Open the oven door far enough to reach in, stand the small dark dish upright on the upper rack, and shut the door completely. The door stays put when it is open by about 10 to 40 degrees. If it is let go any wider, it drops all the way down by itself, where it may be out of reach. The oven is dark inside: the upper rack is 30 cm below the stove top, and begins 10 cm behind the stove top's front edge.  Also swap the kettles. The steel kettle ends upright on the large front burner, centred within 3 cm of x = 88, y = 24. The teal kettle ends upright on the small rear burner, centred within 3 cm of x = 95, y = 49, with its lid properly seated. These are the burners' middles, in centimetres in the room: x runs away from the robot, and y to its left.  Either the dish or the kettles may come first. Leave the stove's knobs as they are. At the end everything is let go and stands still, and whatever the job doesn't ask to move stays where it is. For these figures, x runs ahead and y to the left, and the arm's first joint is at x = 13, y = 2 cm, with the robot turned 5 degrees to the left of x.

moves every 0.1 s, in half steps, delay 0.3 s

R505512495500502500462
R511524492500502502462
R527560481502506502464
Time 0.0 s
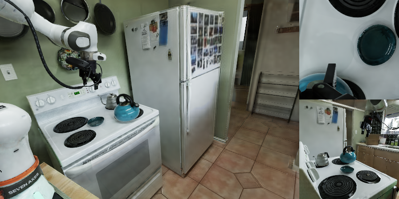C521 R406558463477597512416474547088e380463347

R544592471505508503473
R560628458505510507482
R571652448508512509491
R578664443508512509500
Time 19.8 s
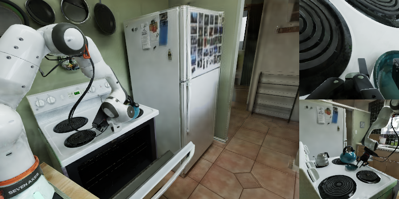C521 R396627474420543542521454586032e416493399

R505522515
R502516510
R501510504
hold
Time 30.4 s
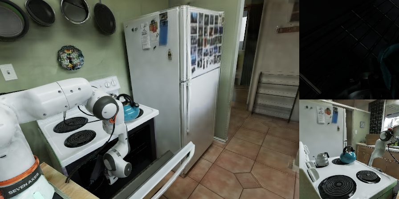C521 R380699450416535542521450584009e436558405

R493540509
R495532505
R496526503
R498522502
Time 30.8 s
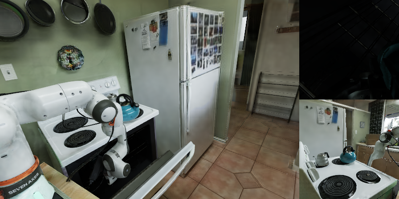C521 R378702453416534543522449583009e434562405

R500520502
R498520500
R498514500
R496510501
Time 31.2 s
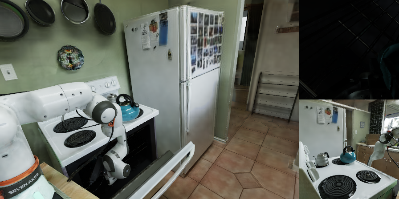C521 R378704454416534543522449583009e433564406

R498504500
R502504498
R502504498
R502504498
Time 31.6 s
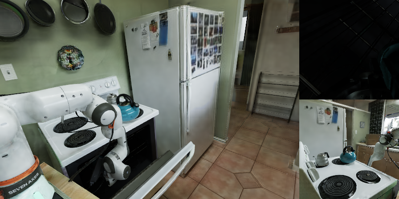C521 R377706454416533543522449583009e432566406

R502504498498500500514
R502504498498500500510
R502504498498500500510
hold
hold
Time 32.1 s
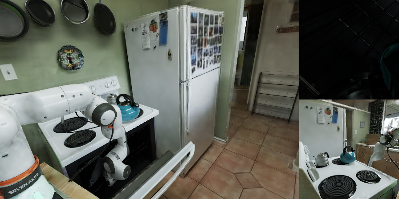C521 R377706454416533543522449583009e432566406

hold
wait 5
R500498500500500500511
R500498500500500500511
R498498500500500500510
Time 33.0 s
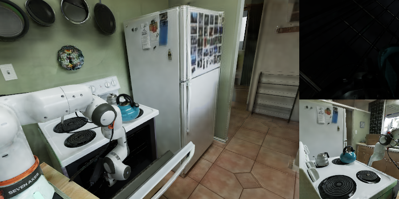C521 R378707454416534543522449583019e432567406

hold
hold
hold
hold
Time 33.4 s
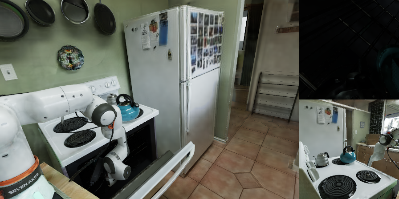C521 R378706454416533543523449583030e432567406

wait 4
R505494493
R510486488
R519474483
R529462477
R538450472
R545440466502498498500
R555432453499498496500e526418496
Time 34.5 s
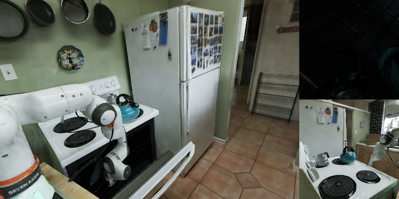C521 R378706453416534543523450584030e433565405

R563428441499498494500
R566424433499498494500
R564420431499498494500
R552426443
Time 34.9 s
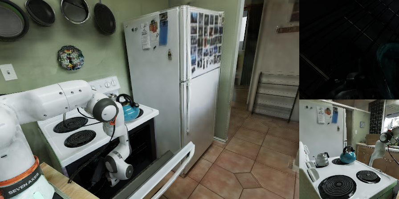C521 R384703448417537542522452585030e436560404

R538434457504500497500
R519448477
R506460489506498501500
R500468498506498501500
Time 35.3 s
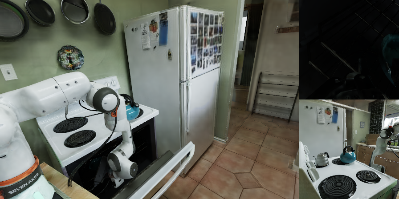C521 R393697439419542540519455587030e439551403

R500474500508498501500
R500476502508498501500
R503478504508498501500
R503478504506498501500
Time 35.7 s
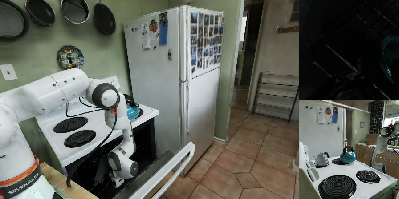C521 R395694436419543540520456588030e440546403

R505482503
R504490501
R502496500
hold
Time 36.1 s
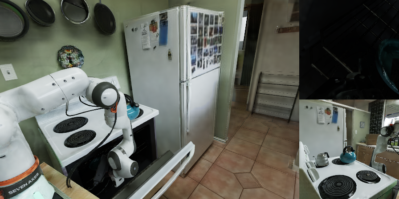C521 R395692437419542540519454587030e440545403

R496504499
R496504499
R498504500
R500504500
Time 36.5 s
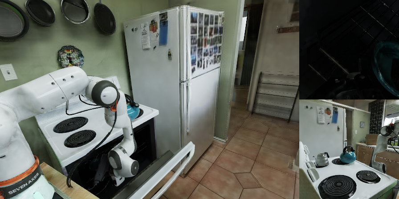C521 R396690437419542541519453586030e440544403

R500504500
R500504500
R500504502
R500504502
R500504502
R500504502
R502504502
R502504502
R500504502
R500504502
R509494494
R516486487
R537458466498500498500
R555428449
R581394426499500492500
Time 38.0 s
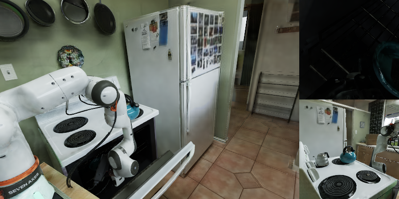C521 R396691436419542540518453586030e440543403

R601368411500498488500
R623364407512494476520
R633370410525488466520
R639388417535482454518
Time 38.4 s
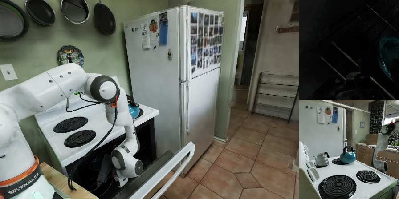C521 R402687431419544539517454587030e441540402

R636404423542476449509
R634418426544474444500
R634430428545472440500
R642444425545472440500
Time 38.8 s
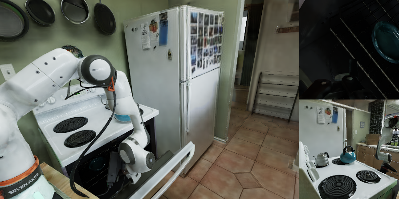C521 R427671416426555539501443582050e443520393

R647454422543472442500
R653480419539478453500
R661506417534482462500
R659542420527486477500
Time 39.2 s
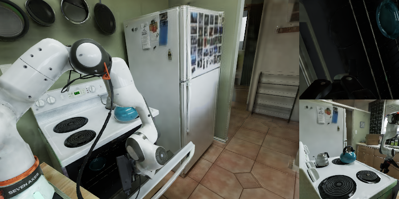C521 R450663406438565544472429565050e445510384

R653574421521490491500
R646602424516492499500
R642620426513494506500e575694413
R620624442511494508500e557700416
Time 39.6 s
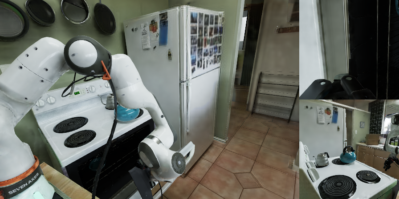C521 R474661394448569550454427551050e451512373

R604622457509496509500
R565614491505498507500
R531608519503500508500
R506584536
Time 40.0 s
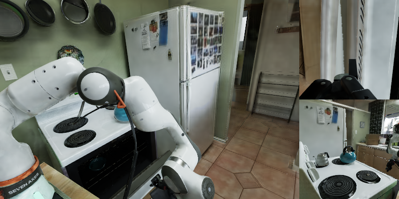C521 R492675382446565553453424546050e460533364

R494562539
R500534526
R508514515
R515502508
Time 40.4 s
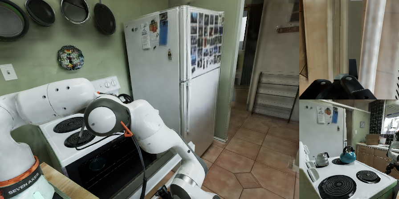C521 R496690383444563554455422543050e462551359

R515498504
R512498502
R511500502
R508500501
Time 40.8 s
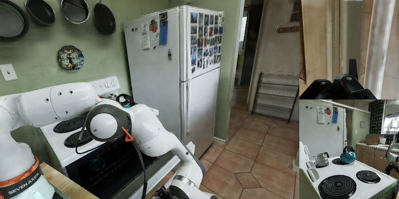C521 R495693385443562553455422543050e461555359

R504500501
hold
hold
hold
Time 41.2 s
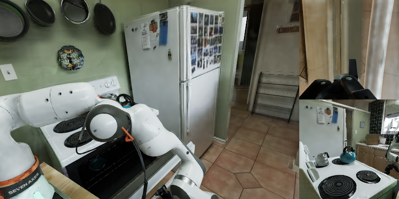C521 R496692385443562554456422544050e461555359

hold
hold
hold
hold
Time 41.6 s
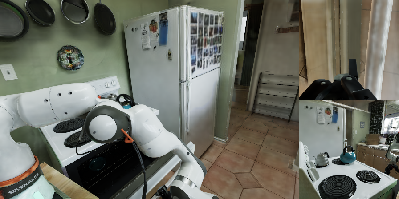C521 R496692385443562554456421544050e462555358

hold
R493508505
R488514512
R472528527
R459538537500498498500
R455538538
R457534535
R468514525500500498460
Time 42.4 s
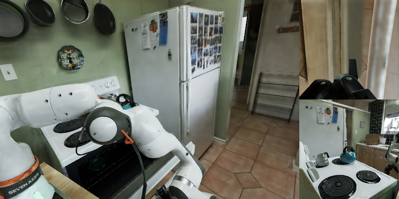C521 R495695387444562555456422544050e461556359

R479498518499502496460
R484484513499502496460
R486476512501502496461
R475456522499502494470
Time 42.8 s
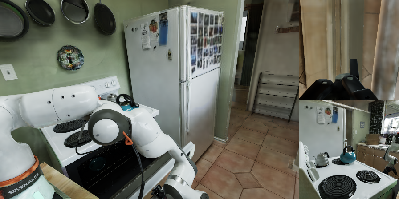C521 R489700392443563553455422544048e460559362

R464442530496502490476
R440412554494500487476e491350556
R415384576494498485476e477316573
R389360603494498485490
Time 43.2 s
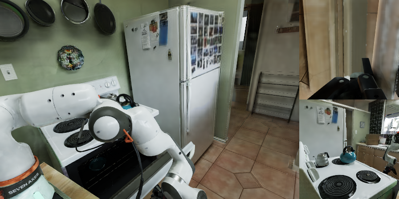C521 R488701393444565551454424547024e460556364

R369346620494498485490
R356344635494498485490
R347346644494498485490
R340356649495498485490
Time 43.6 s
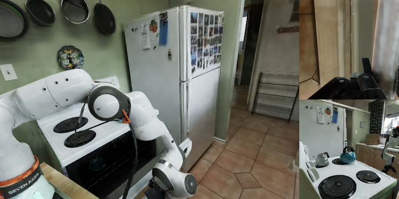C521 R483694398451574546449433553024e458540371

R340370649494498485490
R348390640494498485490
R360408626492498485490
R383430604492498487490
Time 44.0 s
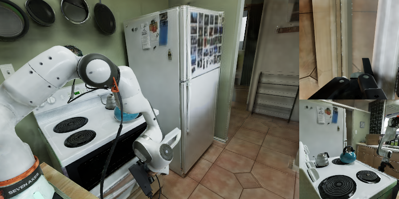C521 R468678413457582539443442558024e449517383

R402446585492500487490
R421458565492500489490
R436466553494502491490
R449472539494502491490
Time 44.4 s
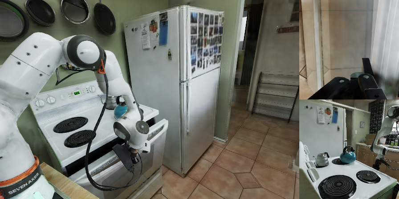C521 R451667430462586535439449560024e436504391

R458476529497502492490
R469478519497502492490
R476480512497502494490
R488484502
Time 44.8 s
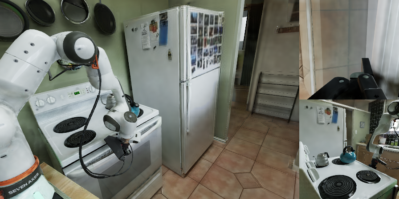C521 R438663442467589530436455562024e427499397

R497484492
R498484490
R498484490
R498484490
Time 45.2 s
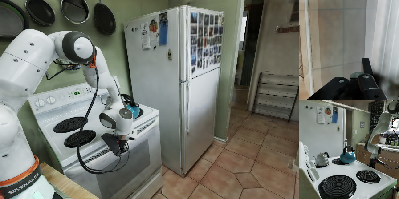C521 R435662446469590529435457563024e424499399

R498486490
R498486490
R498486490
R498486490
R498486490
R496486490
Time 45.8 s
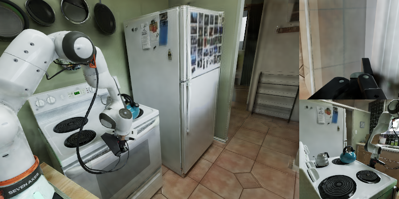C521 R435662446469591529436458564024e423499399

R496486490
R496486490
R496486490
R496486490500496498524
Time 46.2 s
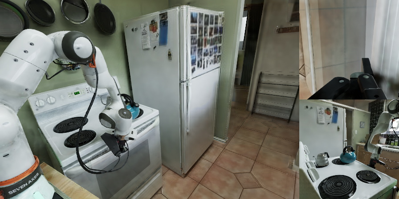C521 R435662446470591529436458564024e423499399

R496486490500496498524
R496486490500496498524
R499490492500496500518
R497504496500498500510
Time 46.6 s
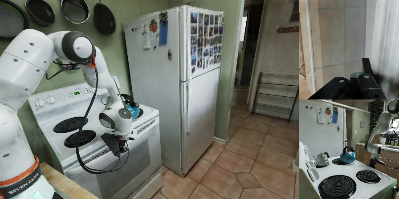C521 R435662446470591529436458564027e423498399

R498516498
R498520500
R501520504
R501518506
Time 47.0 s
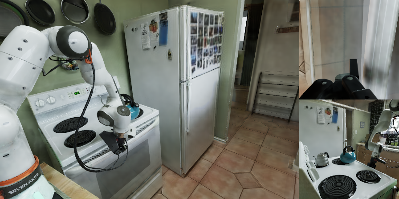C521 R435658445471591529435458563048e421495397

R503516508
R506512509
R506506509
R505502505
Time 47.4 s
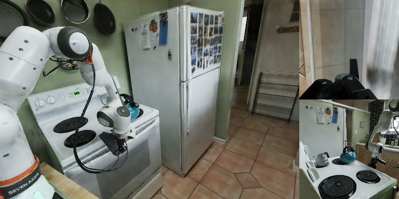C521 R434659444470591529435459563048e421495398

R506488499
R509474491
R519442479
R527410469
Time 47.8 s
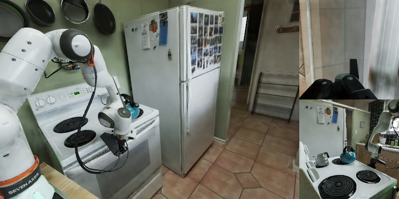C521 R435661445470591529435458563048e422497398

R525374464504496499500
R514350461508492499500
R491322469517478491500
R470304475526466484500
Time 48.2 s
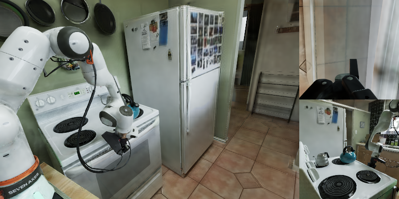C521 R438659444471591529433459562048e422495397

R448302494531456477500
R436308508534450472500
R422340543530452475514
R412372573528456475514
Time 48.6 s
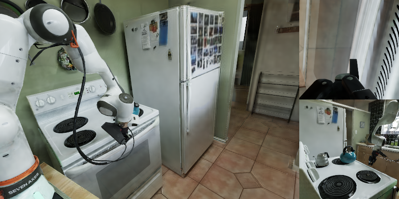C521 R442636444473590534424458549048e412480385

R407410604523462480512
R407438624519468483500
R415456639519472483500
R423462652519474483500
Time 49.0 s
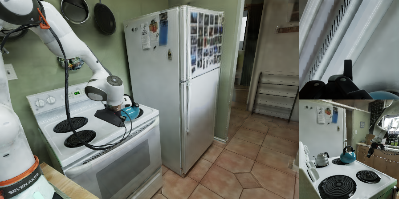C521 R433613454475587542410463523061e398469373

R431468661519476483500
R438472666519476483500
R445476673518476483500
R454478678518476483500
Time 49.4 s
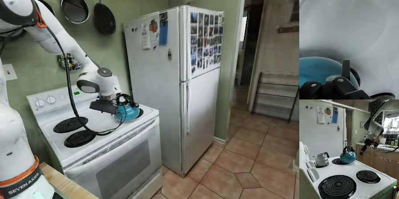C521 R419604475475585547405469504062e394469375

R464478682518476483500
R473478687518478485500
R484476691518478487500
R493474696518480487500
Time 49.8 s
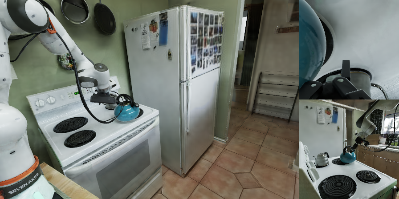C521 R409598499475582551403478487062e394474384

R505474698518480487500
R512476699518480487500
R511478683515482490500
R511482668513482492500
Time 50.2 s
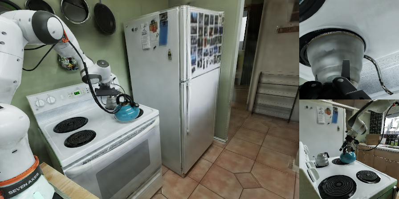C521 R406593525474579556405489471062e397482396

R507486631510488496500
R506490600508492499500
R502494564
R500494538
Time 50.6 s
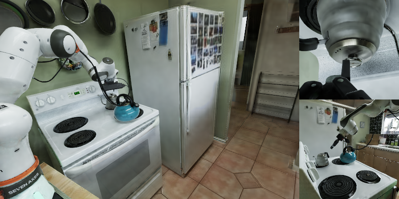C521 R407590549473576559408498460062e399495408

R497494521
R494492511
R493492505
R494494503
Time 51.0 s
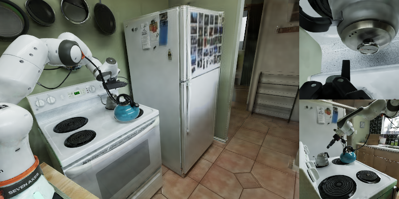C521 R409590559472574561410501457062e400503413

R496498501
hold
hold
hold
